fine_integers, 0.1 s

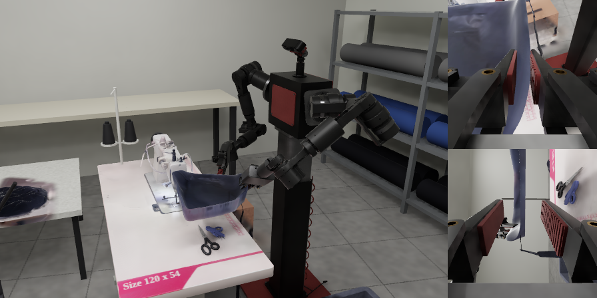R 391 123 168, 46 89 0, 0 0 -100, 44. L 377 382 196, -5 -79 -61, -95 22 -20, 13. Camera 936 1678 870, -32 -88 -34, -94 34 0
39131,12306,16832,-15368,3748,-3796,4365,37668,38214,19620,14030,-19553,9140,1261

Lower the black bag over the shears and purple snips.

39346,12145,16674,-15385,3807,-3859,4526,37661,38218,19611,14031,-19552,9137,0
